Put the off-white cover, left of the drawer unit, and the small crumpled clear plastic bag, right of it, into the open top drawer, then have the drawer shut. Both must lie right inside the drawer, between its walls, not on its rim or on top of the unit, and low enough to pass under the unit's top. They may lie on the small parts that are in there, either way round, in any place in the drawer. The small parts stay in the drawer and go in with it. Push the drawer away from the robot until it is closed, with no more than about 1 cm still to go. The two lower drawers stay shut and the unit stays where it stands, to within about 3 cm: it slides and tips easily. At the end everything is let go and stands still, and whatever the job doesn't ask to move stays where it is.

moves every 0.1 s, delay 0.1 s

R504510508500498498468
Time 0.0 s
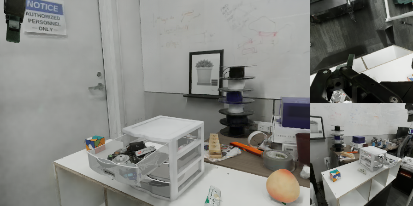C510 R425487365478597499445488583088e380417263

R508520517500495495468
R516538531500491491470
R522552541500488488480
R525561548499486487490
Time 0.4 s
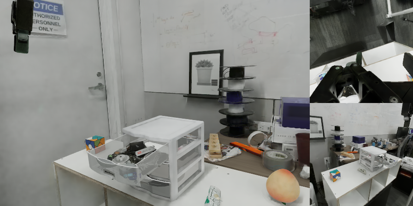C510 R428492371483599500442490581062e382417266

R527565551499485487500
R528565552499484486500
R529563552500484486500
R529562553500484486500
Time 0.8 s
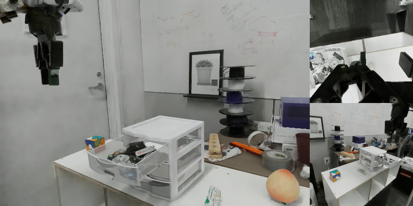C510 R436514387499600498429501571056e391417281

R530560554500484486500
R532559555500485486500
R534559556500486487500
R534557554500487487500
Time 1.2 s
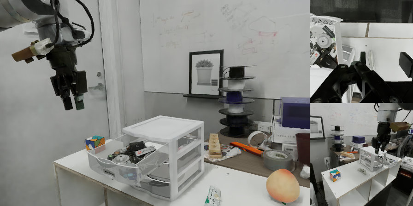C510 R444531399512599499420510560056e400420294

R534556552500488488500
R532549546500490489500
R530542541500491490500
R524530533501494492500
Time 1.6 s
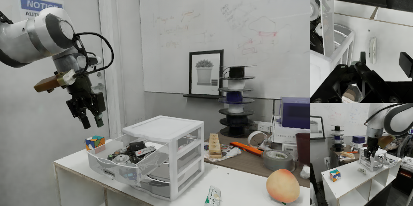C510 R452547411524597502415520549056e409428308

R520521526501495493500
R514510518501497495500
R509503512501499496500
R506498508
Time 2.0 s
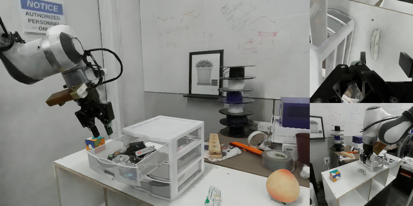C510 R457555418528596503413524544056e413433315

R505497505
R505497504
R505498503
R504499502
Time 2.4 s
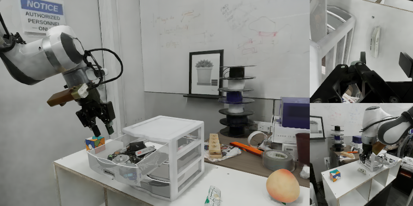C510 R457555419529595504414525544056e413434316

R502500502
hold
hold
hold
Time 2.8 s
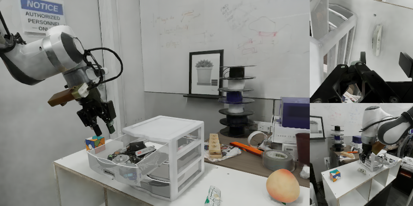C510 R458554419531595504414526544056e413434316

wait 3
R505512504
R509524509500499501500
R515542515500498501500
R519556521500497501500
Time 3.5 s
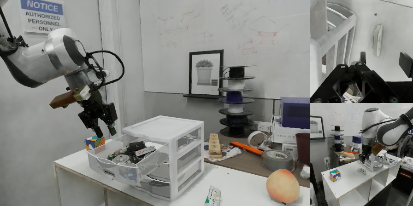C510 R459558420531595504414526544056e414436318

R520560520
R520559519
R517550515
R515541512
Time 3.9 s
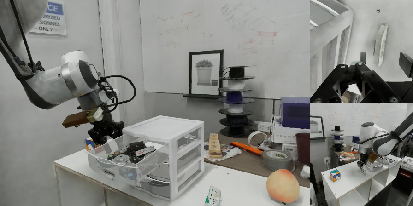C510 R465577424530595504413525542056e420447327

R511529509
R508521508
R505511506
R503504505
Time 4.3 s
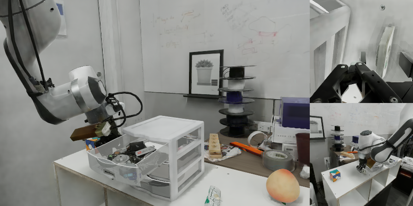C510 R468585425530595504413525542056e422454331

R501500503
R501498502
hold
hold
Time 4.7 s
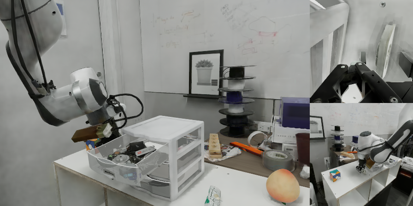C510 R469585426530595505413525542056e422455332

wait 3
R499500500500500500460
R499499500500500500460
R500499499500500500460
R500499499500500500460
